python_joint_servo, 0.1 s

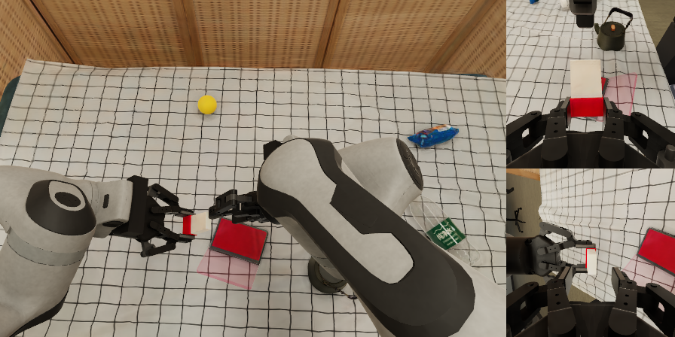R joints 21 -9 3 -146 67 134 -75, 395 46 233, -3 71 -70, 3 -70 -71, 47. L joints -11 -6 14 -154 -61 128 92, 387 132 162, 3 -71 -71, -100 -4 0, 35. Camera 231 -1 870, 37 1 -93, 3 -100 0
right.servo_j([0.365, -0.151, 0.051, -2.550, 1.170, 2.331, -1.302])
right.gripper.move(0.047)
left.servo_j([-0.197, -0.111, 0.239, -2.684, -1.058, 2.226, 1.614])
left.gripper.move(0.035)

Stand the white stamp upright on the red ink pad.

right.servo_j([0.365, -0.156, 0.052, -2.558, 1.169, 2.332, -1.299])
left.gripper.move(0.017)
